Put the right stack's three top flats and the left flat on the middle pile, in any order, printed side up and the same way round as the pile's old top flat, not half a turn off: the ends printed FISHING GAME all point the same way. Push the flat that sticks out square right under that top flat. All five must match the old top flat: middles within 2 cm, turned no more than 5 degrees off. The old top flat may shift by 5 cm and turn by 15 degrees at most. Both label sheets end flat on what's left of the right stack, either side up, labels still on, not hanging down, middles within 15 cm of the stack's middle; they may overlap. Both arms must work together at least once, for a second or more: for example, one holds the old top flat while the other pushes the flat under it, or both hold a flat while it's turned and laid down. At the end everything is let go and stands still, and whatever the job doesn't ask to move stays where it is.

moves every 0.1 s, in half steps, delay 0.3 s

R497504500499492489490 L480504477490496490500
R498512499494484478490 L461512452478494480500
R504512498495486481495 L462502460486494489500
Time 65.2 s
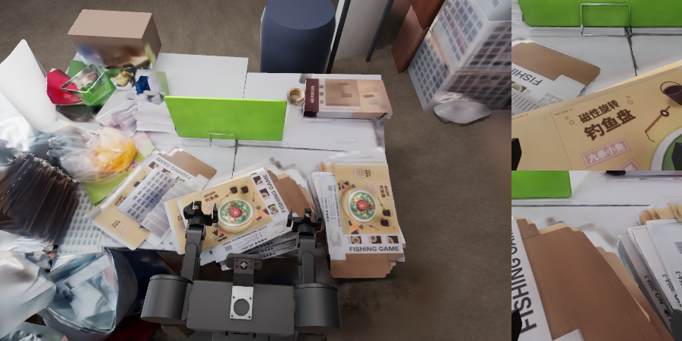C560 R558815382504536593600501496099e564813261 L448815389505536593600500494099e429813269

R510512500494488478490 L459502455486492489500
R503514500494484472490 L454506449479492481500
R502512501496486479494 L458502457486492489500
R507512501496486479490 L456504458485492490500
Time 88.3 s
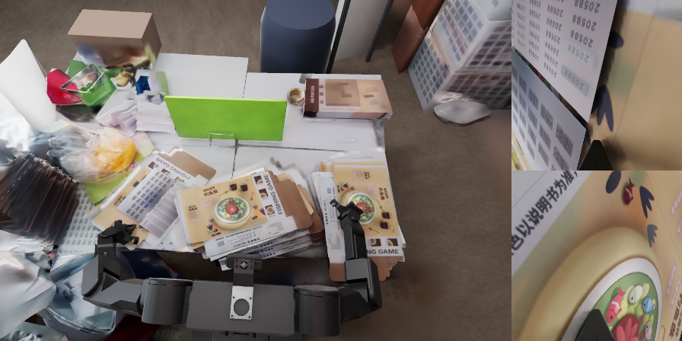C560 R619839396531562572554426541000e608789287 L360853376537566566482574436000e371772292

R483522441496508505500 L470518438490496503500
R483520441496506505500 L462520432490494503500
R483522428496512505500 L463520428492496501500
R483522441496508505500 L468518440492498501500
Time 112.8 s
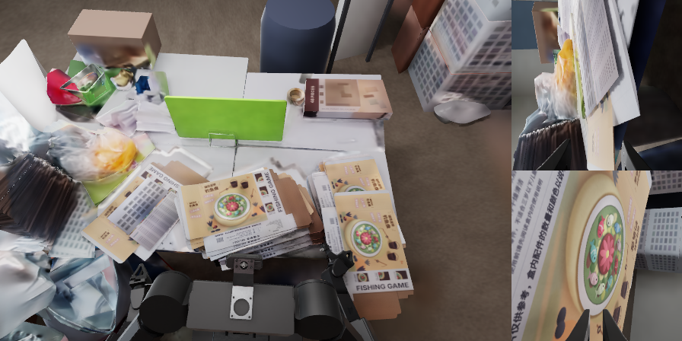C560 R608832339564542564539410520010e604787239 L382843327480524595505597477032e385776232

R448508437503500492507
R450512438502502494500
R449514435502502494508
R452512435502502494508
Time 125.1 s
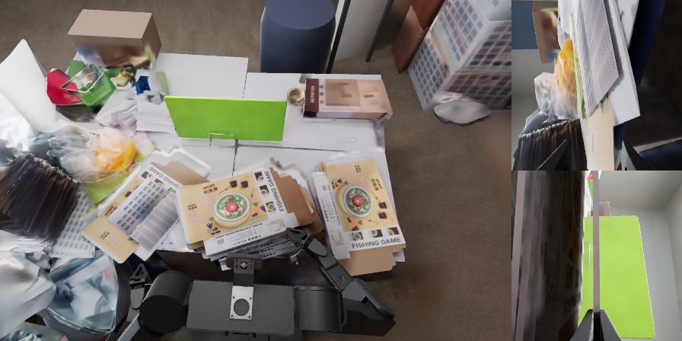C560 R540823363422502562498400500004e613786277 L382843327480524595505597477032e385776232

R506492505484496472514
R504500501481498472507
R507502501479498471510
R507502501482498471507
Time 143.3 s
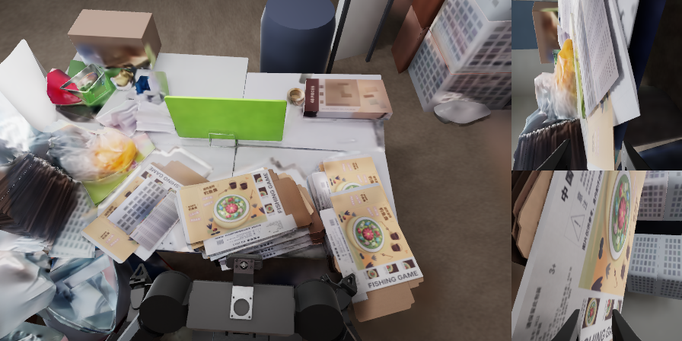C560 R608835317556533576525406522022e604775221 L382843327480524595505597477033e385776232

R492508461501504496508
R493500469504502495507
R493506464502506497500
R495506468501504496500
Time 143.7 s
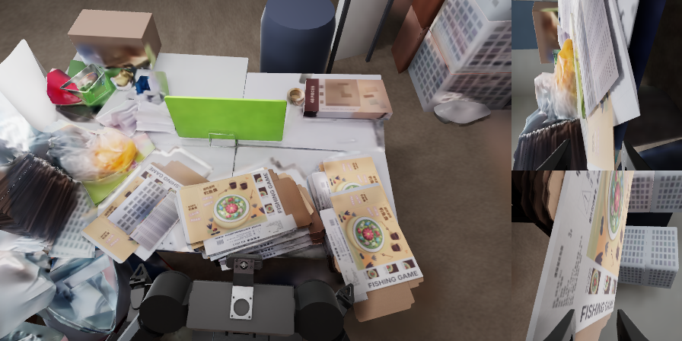C560 R605836307560528575521404519027e598776215 L382843327480524595505597477033e385776232

R497504478
R501502483500502497500
R500500484
R500500484502504497500
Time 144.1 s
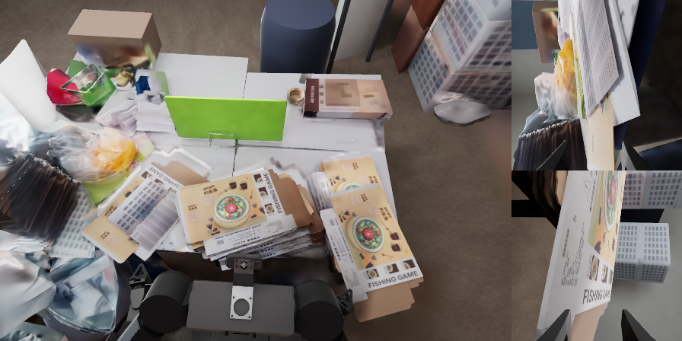C560 R603836301563523574518403515033e593776211 L382843327480524595505597477033e385776232

R500500484
R502504484
R505498491
R505498497
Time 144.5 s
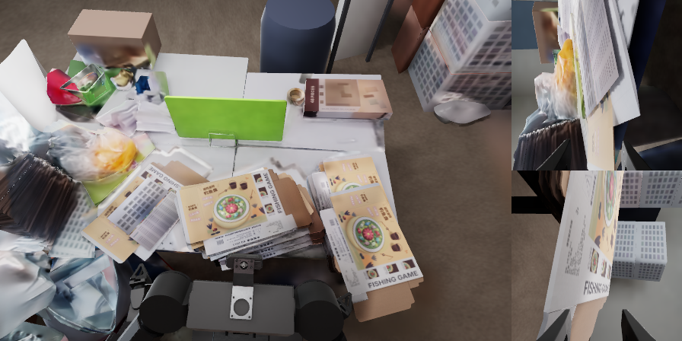C560 R602836298563522574517403514033e592776210 L382843327480524595505597477033e385776232

R504498501
R504498501
R506498502
R505496504
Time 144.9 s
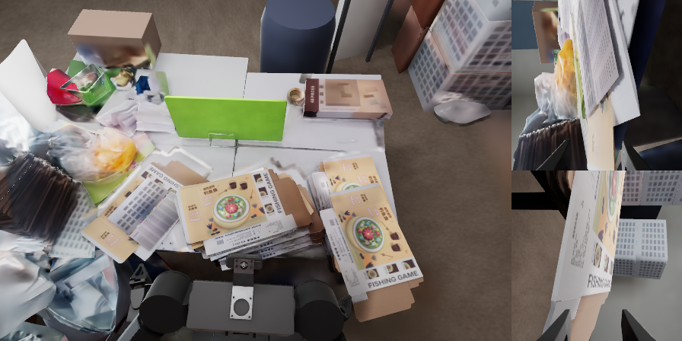C560 R601837296564522573517403515033e591775209 L382843327480524595505597477033e385776232

R503498502
R500498503
hold
R504522508513500487500
R505544514526500477500
R515570517520506480500
R522568517514504483500
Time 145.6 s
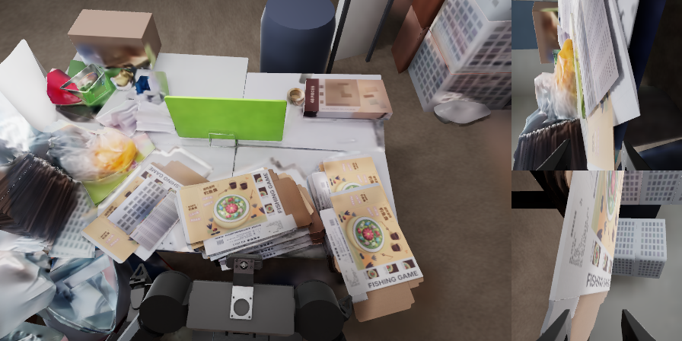C560 R602837296564522573517402514033e591775209 L382843327480524595505597477033e385776232

R534540519505502487500
R531526522497502495500
R526506523
R522500520
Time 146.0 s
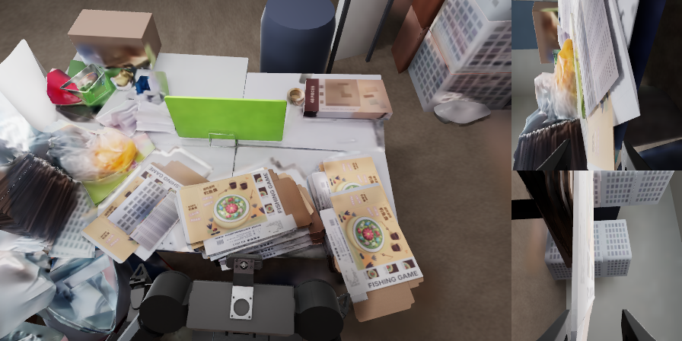C560 R604845300566497575502400495033e581790217 L382843327480524595505597477033e385776232

R520498520
R518494519
R518496516
R521496519
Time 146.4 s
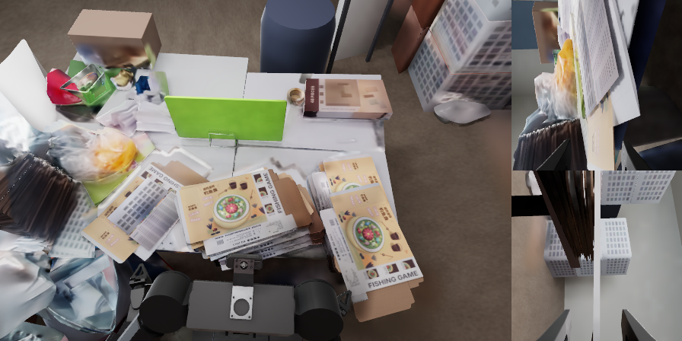C560 R606847303566498575501400496033e582793221 L382843327480524595505597477033e385776232

R521494522
R520496520
R518496516
R514496511
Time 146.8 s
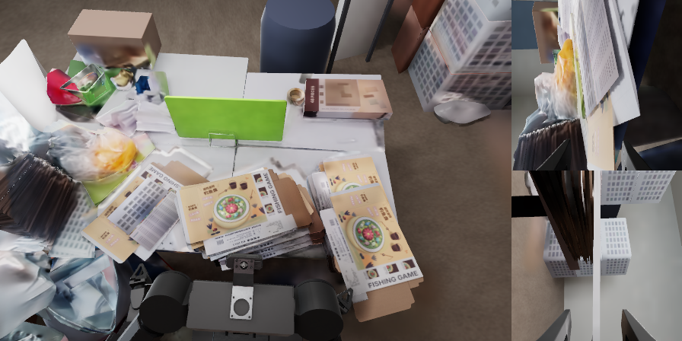C560 R608847305566497575501400496033e583793223 L382843327480524595505597477033e385776232

R511496509
R508496506501498498467
R508498506501498498467
R509498507501500498481
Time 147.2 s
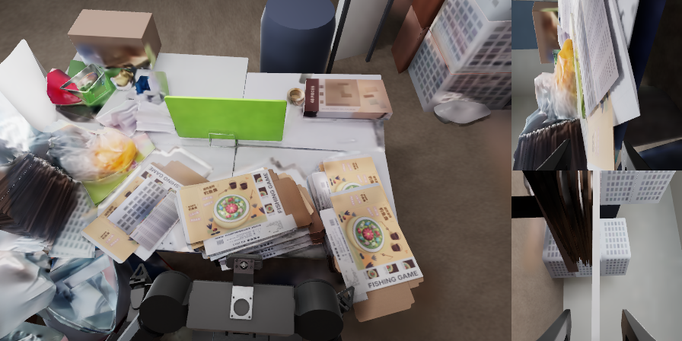C560 R609847307566497575501400496033e584793224 L382843327480524595505597477033e385776232

R508498509
R507496508
R503498505
hold
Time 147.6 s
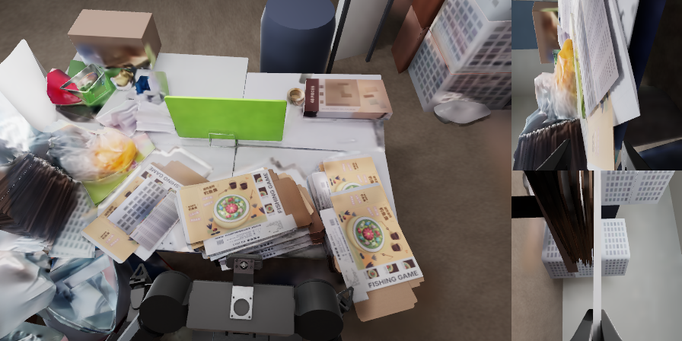C560 R610847307566497575500400496004e584793224 L382843327480524595505597477033e385776232

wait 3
R504482501
R507462501
R512428501500498500497
R513404500
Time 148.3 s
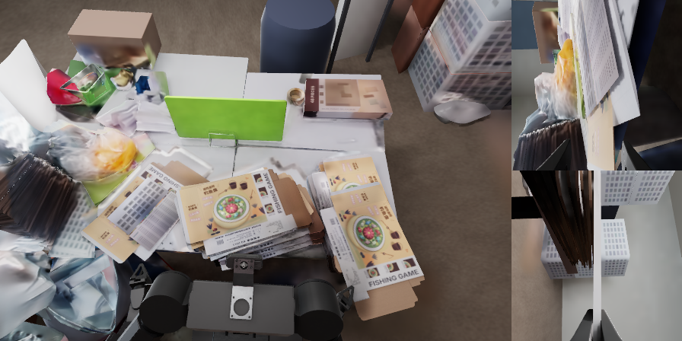C560 R610847308566497575500400496004e585793224 L382843327480524595505597477033e385776232

R508382503502498497497
R500370510
R477392526508486499497
R458422538507474501497
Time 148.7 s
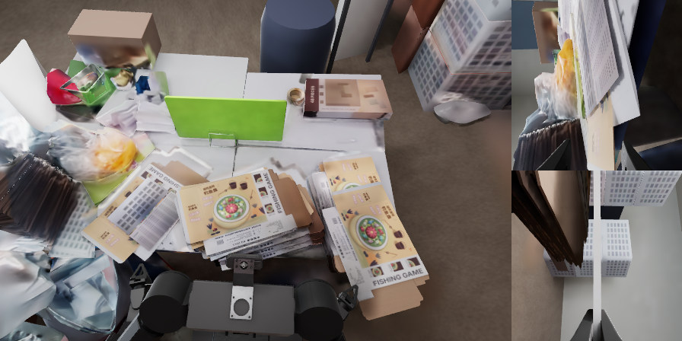C560 R613837307566501575500400502004e590786219 L382843327480524595505597477033e385776232

R445458548506466499497
R435474551504460501497
R455488528502476501497
R460484535504476501497
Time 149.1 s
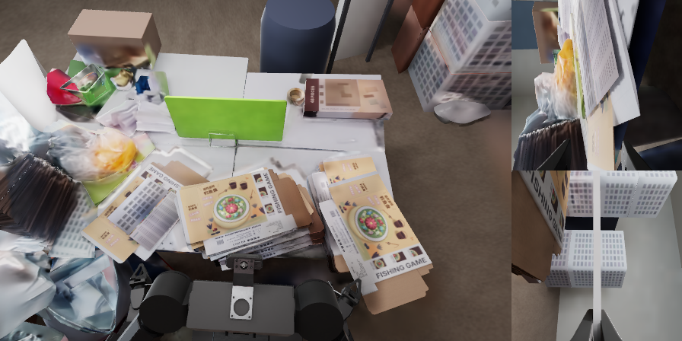C560 R610822312559500581499400501004e597777215 L382843327480524595505597477033e385776232

R449482546507468501497
R459482536506476499497
R463484534504478501497
R448488541503468502497
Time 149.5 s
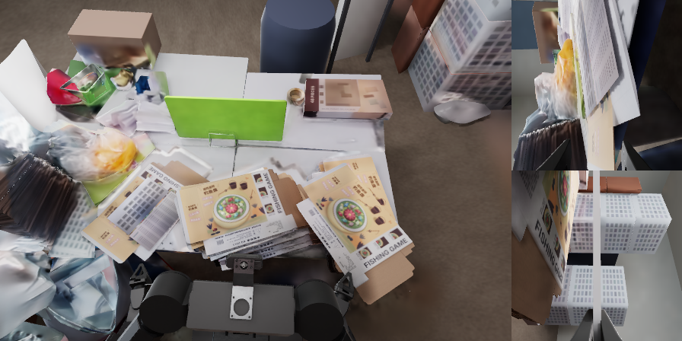C560 R600822318540501592500400501004e601775218 L382843327480524595505597477033e385776232

R457484535504476501497
R464484536504480501497
R448488541504470501497
R459484534506476502497
